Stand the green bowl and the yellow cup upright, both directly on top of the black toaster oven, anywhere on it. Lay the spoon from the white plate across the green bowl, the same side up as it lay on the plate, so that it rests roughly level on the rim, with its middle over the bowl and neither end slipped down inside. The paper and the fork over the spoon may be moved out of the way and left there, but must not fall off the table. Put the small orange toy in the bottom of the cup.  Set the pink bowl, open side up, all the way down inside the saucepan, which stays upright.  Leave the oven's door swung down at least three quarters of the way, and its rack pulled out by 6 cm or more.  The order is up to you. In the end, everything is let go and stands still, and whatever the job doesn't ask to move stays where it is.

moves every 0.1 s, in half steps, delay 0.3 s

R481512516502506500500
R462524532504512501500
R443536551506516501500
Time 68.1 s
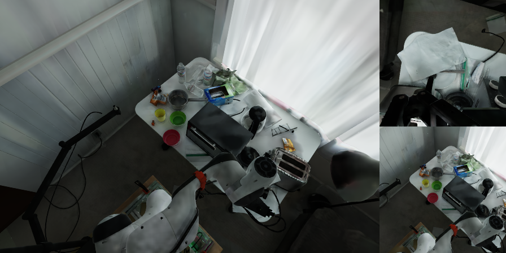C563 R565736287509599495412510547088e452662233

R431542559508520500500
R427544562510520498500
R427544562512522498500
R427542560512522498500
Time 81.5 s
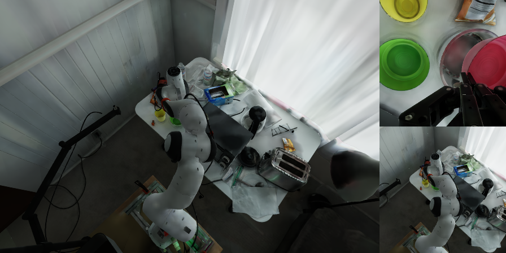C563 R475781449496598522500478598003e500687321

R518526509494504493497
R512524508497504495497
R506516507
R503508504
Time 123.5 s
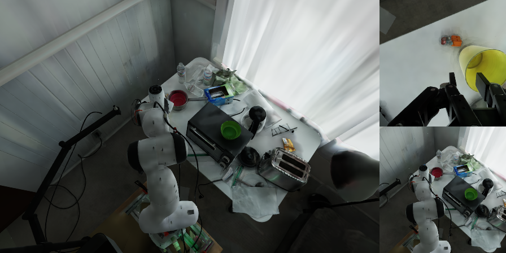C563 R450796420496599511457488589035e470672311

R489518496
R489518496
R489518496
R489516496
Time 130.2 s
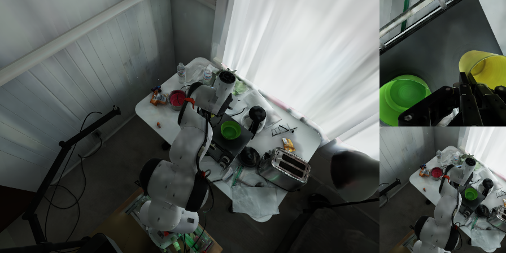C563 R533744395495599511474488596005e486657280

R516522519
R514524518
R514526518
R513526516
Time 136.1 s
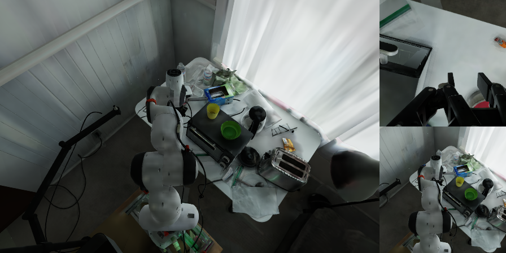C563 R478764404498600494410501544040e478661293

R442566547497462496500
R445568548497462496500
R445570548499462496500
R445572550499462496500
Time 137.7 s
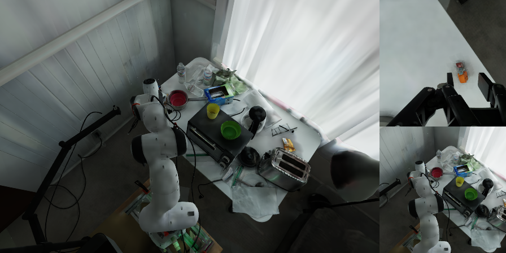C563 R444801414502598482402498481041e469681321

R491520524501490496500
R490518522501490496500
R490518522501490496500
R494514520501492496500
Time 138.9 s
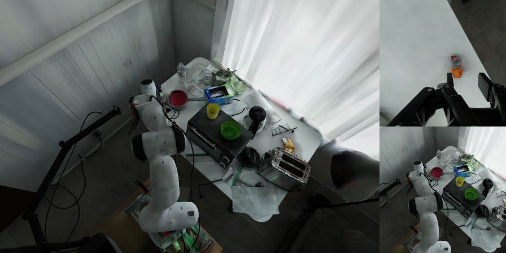C563 R440806417503598482404498472041e468687325

hold
hold
hold
hold
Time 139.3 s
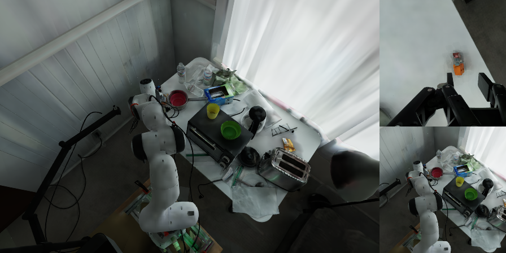C563 R440806418505598482404499471041e467688326

hold
hold
hold
hold
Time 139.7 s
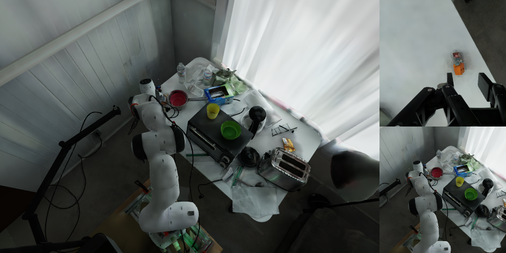C563 R440806418505598482404499472041e467688326

hold
R503512495497488507500
R505526495495478515500
R507540493492470520500
R504548491491468524500
R499540494493476524500
R491536498496484521500
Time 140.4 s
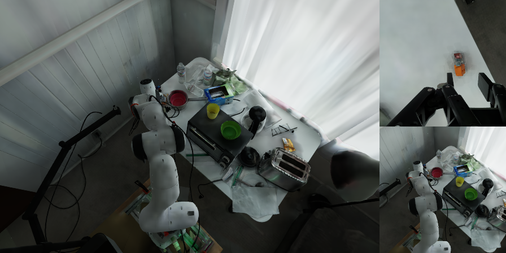C563 R441807418505598481406498466041e467689326

R484530503499490516500
R481526506501492516500
R479520508503494514500
R482520510503496514500
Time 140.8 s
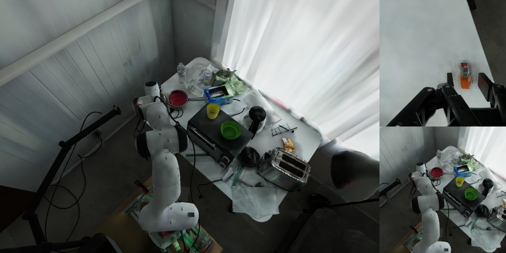C563 R443813415502597477410492457041e470691328

R484520510503498514500
R486522509504498511500
R486524509504500511500
R486522509504500511500
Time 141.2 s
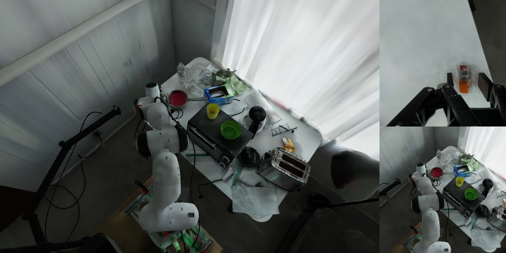C563 R443816414501597476412490454041e470692329

R487516509504500511500
R487510509504500511500
R487508509504500511500
R487506509504500511500
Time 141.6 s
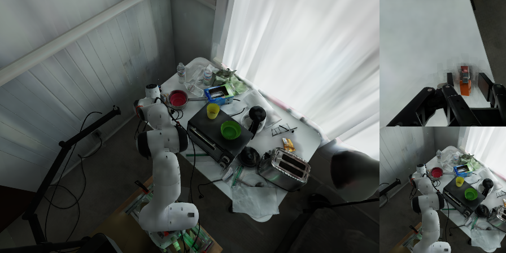C563 R442818414501597476412489454041e470693330

R487506509504500511500
R491506504502498510500
R494504501501498506460
R498502498501498504460
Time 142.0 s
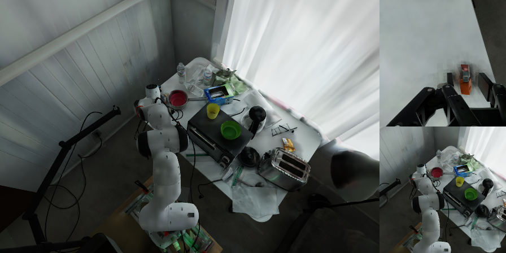C563 R442819415500597477412489455041e470694330

R497500496500500502462
R497500496500500500472
R499498496500500500481
R499498496500500498489
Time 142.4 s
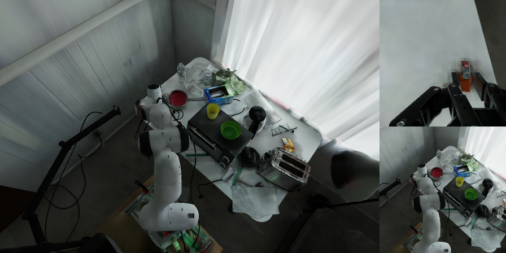C563 R441819416496597478412486454023e472694330

R502498498500500498489
R502498498500500498490
R502498498
R502498498
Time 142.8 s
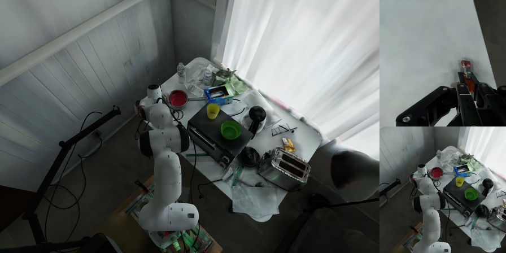C563 R441819416495597478413485454010e472694330

R502498498
R502498498
R502498498
R502498498
hold
hold
R504498499
R504498499
R504498499
R504498501
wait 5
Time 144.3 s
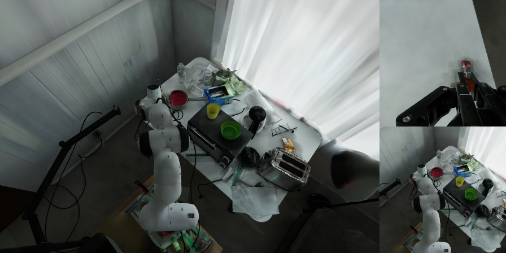C563 R441819415496597478412486454010e472694330

R506474499
R512448500500504500490
R528428498502508498490
R544416495502514498490
R555416491502516498490
R559420488502518498490
R559424488502518500490
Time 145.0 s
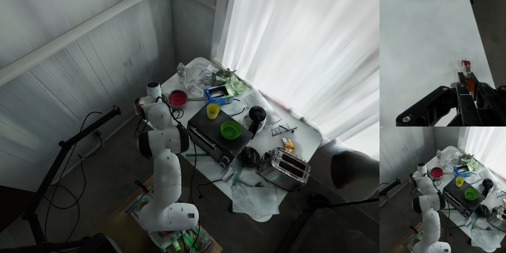C563 R443813417497598479411488456010e472691328

R554426487500520500490
R552426485500520500490
R551428488500520502490
R551428488502520502490
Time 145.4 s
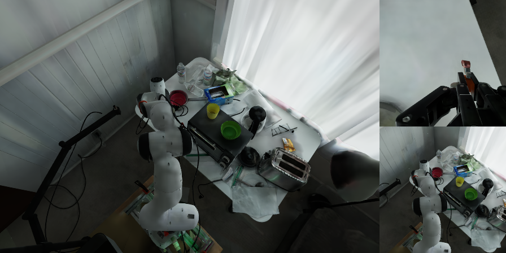C563 R452800417499598482407492463010e475683323

R551430488503520504490
R552430487503520504490
R552430487503518504490
R552432487503518504490
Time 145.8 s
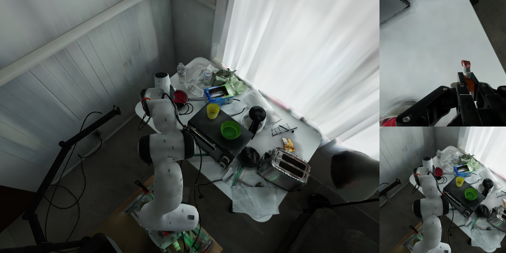C563 R460791417500599484404495471010e477678318

R551432488503518504490
R551434488501520504490
R553436489501520504490
R553436491503520504490
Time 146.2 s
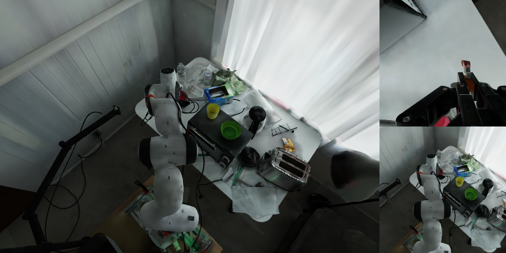C563 R471778416500599487402498481010e479672312

R554436493503518504490
R554436493503518504490
R552436495503518504490
R555438497503518505490
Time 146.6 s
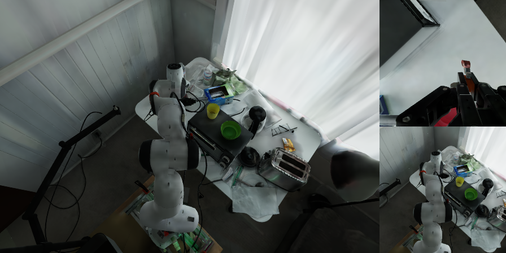C563 R482768415501599489400500491010e481669307

R555438499503520505490
R559440500505520505490
R562442502505520505490
R564446501505518505490
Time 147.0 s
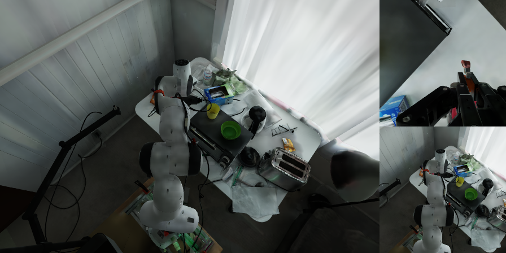C563 R492758413501600491400501501010e483666302

R564448501503518505490
R565454499503518505490
R567458500505518505490
R571462498505518505490
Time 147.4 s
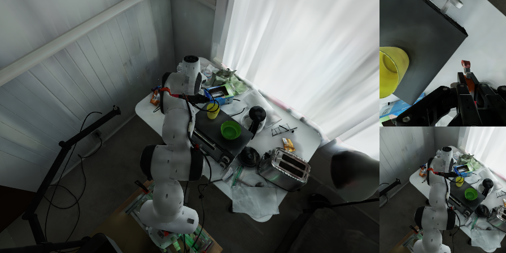C563 R503750411502600493401502511010e484664298

R573466497505518505490
R547476501503512505490
R541480502504512507490
R538484504504510507490
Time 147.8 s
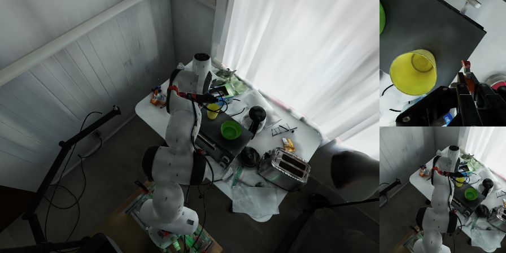C563 R516743409502600496402503521010e486663296

R538486504503510505490
R526490507501508506490
R522492508501506506490
R518492509501504506490
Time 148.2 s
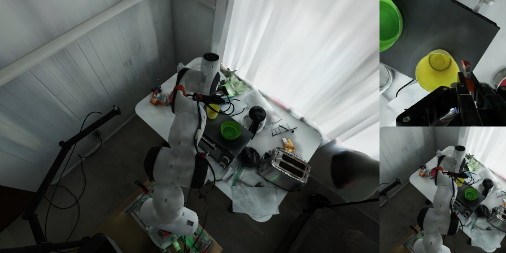C563 R524740407502600498404503528010e488662294

R518494509503504505490
R516494509504504507490
R514494509504504507490
R513494512503504505490
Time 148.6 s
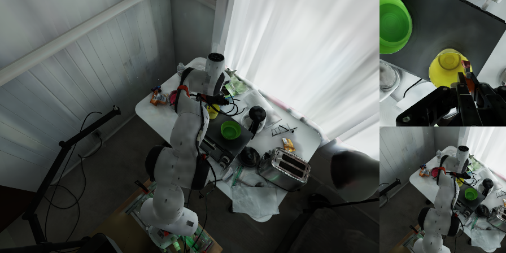C563 R529739406502600498405503531010e489662294

R513494512503502505490
R513494512503502505490
R507496515503502505490
R503496516501500506490
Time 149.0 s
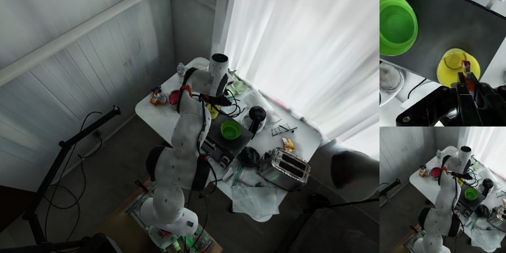C563 R532739405502600498406502534010e489662294

R497498517501500506490
R495498517501498506490
R495500517501498506490
R495500517501498506490
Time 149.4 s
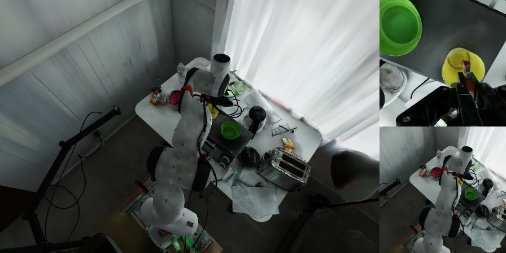C563 R534738405502600499406503535010e490662293

R497500515
R499502513
R500504510
R501504506
hold
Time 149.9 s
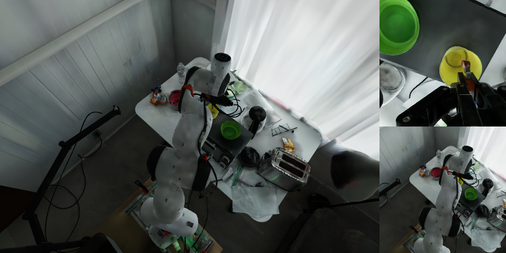C563 R533738406500600499407501536010e490662294

hold
hold
hold
hold
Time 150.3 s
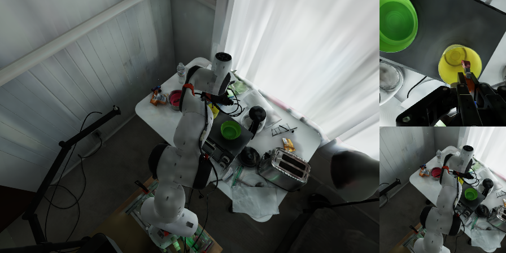C563 R534738407500600499406500535010e491663295

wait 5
R500520498
R502540500
R502554500
R505564503
R506566507
R506566509
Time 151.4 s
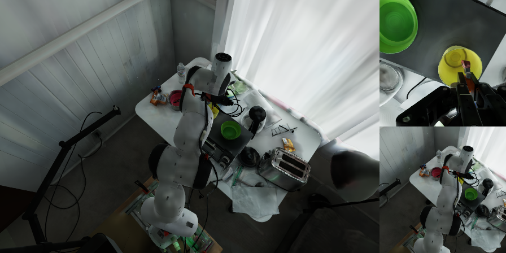C563 R534739407499600499406500534010e491663296

R506560507
R504554507
R504546507506500499490
R504540507506500499490
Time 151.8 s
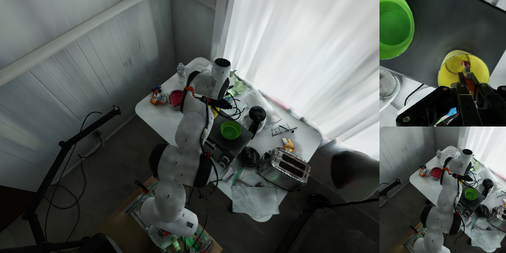C563 R533748406499600497406500534010e491664297

R504538507506500499490
R504538509506500499490
R504530509
R504524509
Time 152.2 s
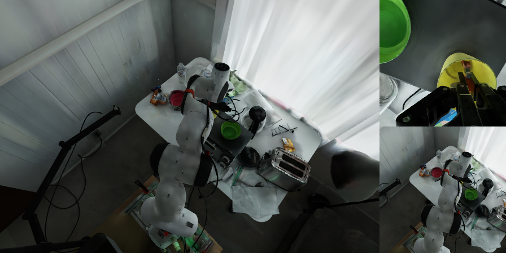C563 R533754406499600497406500534010e491664297

R504516509
R504512509
R504510509
R504510509
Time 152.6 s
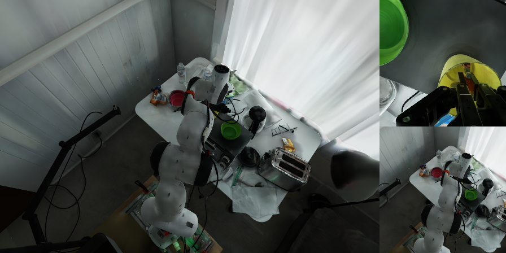C563 R533757406498600497406500534010e492665298

R503510505504500497514
R502508502502500498508
R500504500502500500508
hold
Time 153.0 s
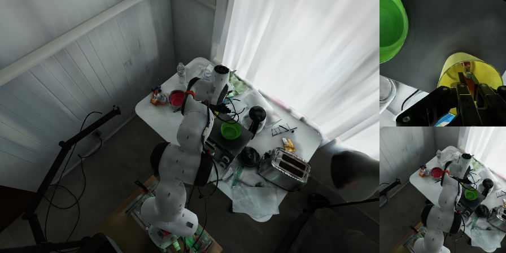C563 R534757407499600499406499534010e492665298

hold
hold
hold
hold
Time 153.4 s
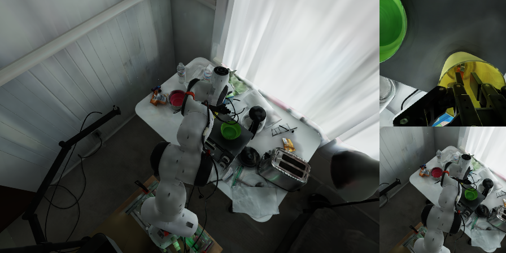C563 R534759407499600500406499534018e492665298

hold
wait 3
R500478498
R500458498
R500436498
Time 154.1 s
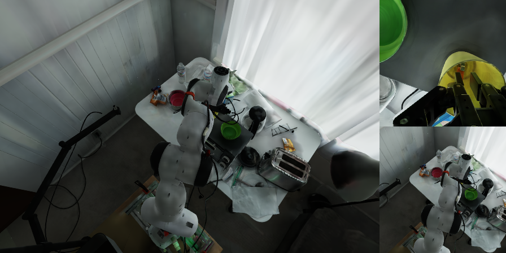C563 R534758407499600500406499534018e492664298

R497422496
R498416498
R498418498
R500444500494500501500
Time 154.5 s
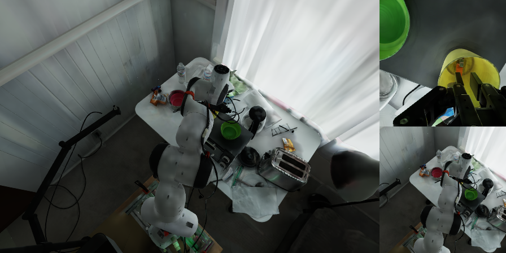C563 R534753407500600502406499534018e491664296

R500468502494500501500
R500488502494500501500
R500498502492500502500
R500500502492500502500
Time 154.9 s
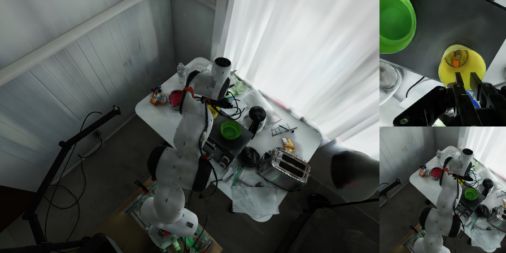C563 R534742407500600502406499534018e490662294

R502500502494500501500
R503500505
R503502505
R503502505
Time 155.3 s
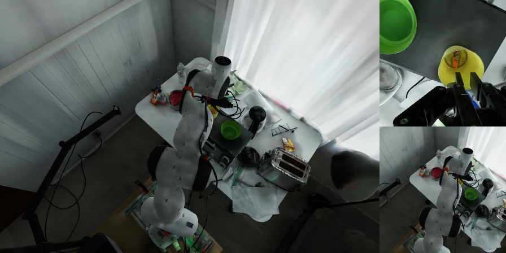C563 R534741406500600501406499534018e490662294

R503502504
hold
hold
hold
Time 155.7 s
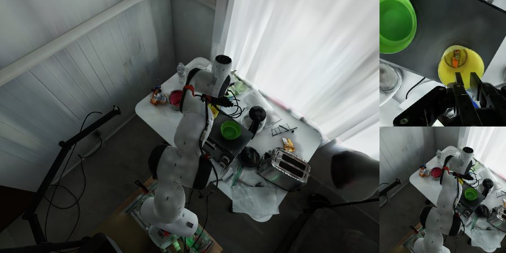C563 R534741407499600500406499534018e491663295

hold
R512500471500506500500
R524500446500510500500
R533502420500516500500
R535502401500518500500
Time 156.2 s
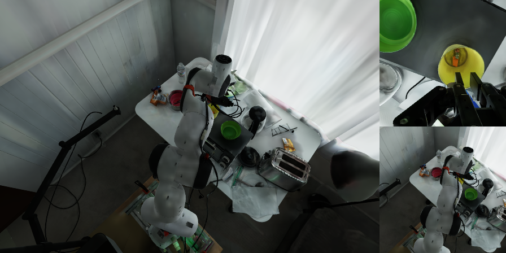C563 R534742407499600500406499534018e491663295

R533502393502520498500
R529504392504520497500
R527508394504522497500
R528512396505522497500
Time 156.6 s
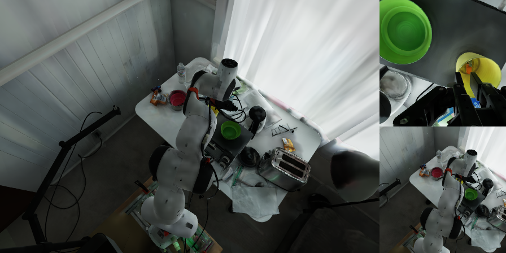C563 R540742399499600498408500540018e491661291

R528518400505522497500
R528520400507522496500
R529524402507522494500
R529526402507520494500
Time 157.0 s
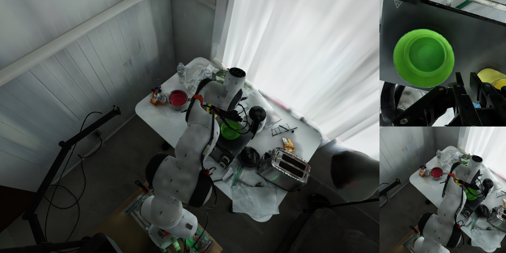C563 R546742385498600497412500548018e489658283

R527528403505520495500
R527530403505520495500
R527532405507522494493
R526534407507522494493
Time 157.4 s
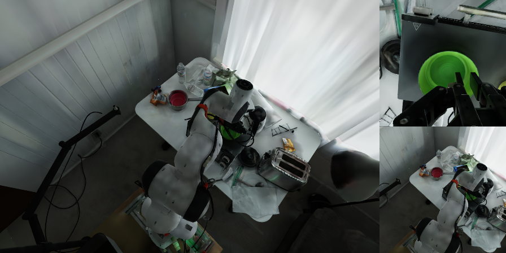C563 R552744371497600497417499556018e488656275

R526536407507522494492
R524536407507520494500
R522540410505520495495
R523544412505520493500
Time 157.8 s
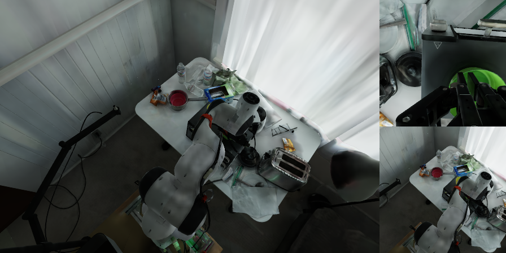C563 R557748358497600497423500563010e486655268

R521548414505522493495
R518552417507522494500
R516558419507522494495
R514562421507522494500
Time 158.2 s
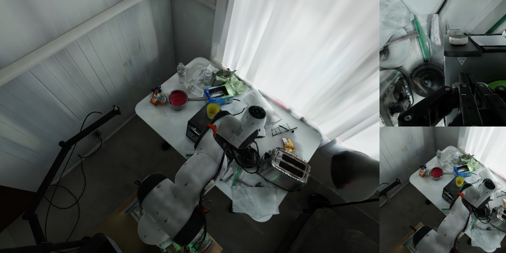C563 R562754345497600497429500570005e484654263

R511568426505522493500
R508570431505522493500
R505574436505522493500
R504578438505522495500
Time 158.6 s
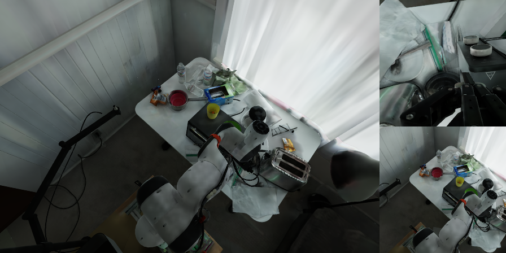C563 R566762333497600497436500577000e484654260

R500582443505522495500
R501586447505522495500
R501592453505522493500
R499596455503522493500
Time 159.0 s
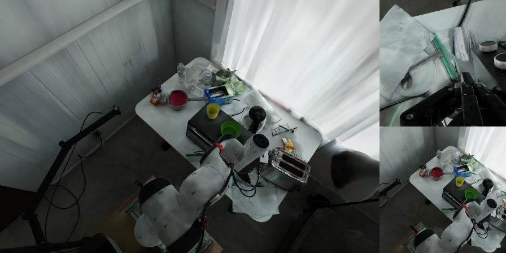C563 R568772323497600498444500583000e484654259

R498592462503520495500
R497582466503518495500
R499570474503516495500
R499548484503514495500
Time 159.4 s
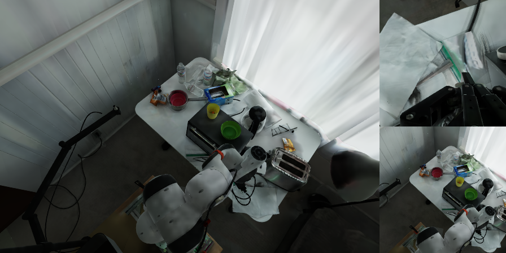C563 R568783317498600499451500587000e486654260

R498540488505512497500
R496534491505512497500
R496532489505512497500
R496530489505510497500
